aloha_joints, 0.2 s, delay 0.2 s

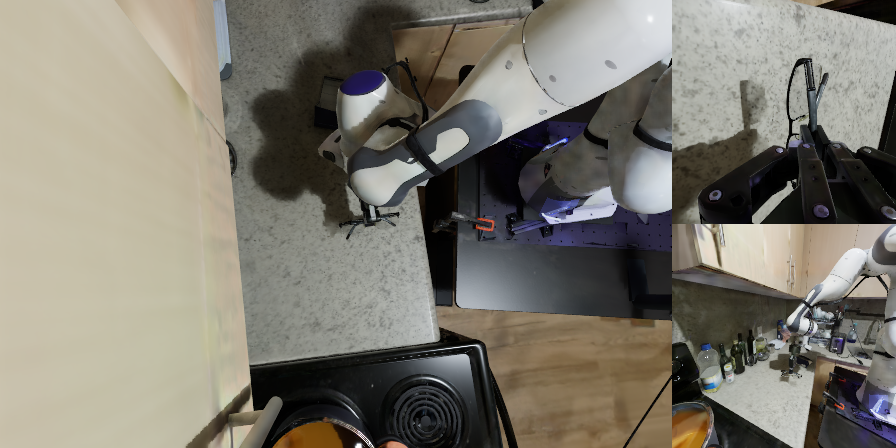R joints -3 7 8 -145 43 139 -45, 414 117 100, -12 46 -88, -19 86 48, 8. Camera 474 272 1036, 1 -15 -99, -100 -5 0
[-0.056, 0.125, 0.141, -2.535, 0.757, 2.427, -0.794, 0.09]

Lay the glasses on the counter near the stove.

[0.045, 0.211, 0.235, -2.494, 0.822, 2.524, -0.761, 0.00]
